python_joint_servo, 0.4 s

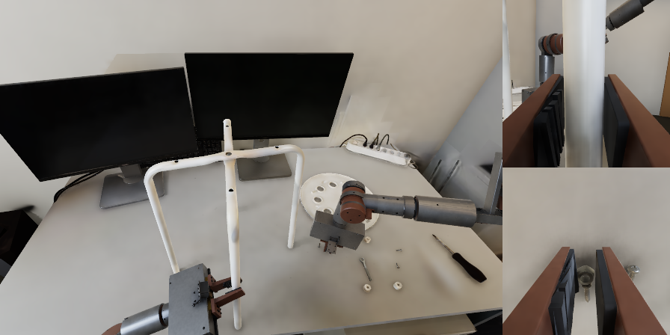R joints -30 61 5 -87 -115 -77 91, 577 -274 22, 0 0 -100, 34 94 0, 10. L joints -65 -89 129 -105 60 -33 -52, 366 23 225, 26 -93 27, -97 -25 7, 19. Torso joints 567. Base. Head 0 42. Camera 152 -2 761, 75 -1 -67, 0 -100 1
right.servo_j([-0.520, 1.058, 0.089, -1.518, -2.002, -1.352, 1.587])
right.gripper.move(0.010)
left.servo_j([-1.128, -1.554, 2.249, -1.826, 1.053, -0.583, -0.915])
left.gripper.move(0.019)
torso.move(0.567)
base.move(0.000, 0.000, 0.000)
head.move(0.000, 0.733)

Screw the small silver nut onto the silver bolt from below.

right.servo_j([-0.447, 1.022, 0.114, -1.608, -1.946, -1.426, 1.616])
right.gripper.move(0.007)
left.gripper.move(0.000)
base.move(0.000, 0.000, 0.001)
head.move(0.000, 0.730)
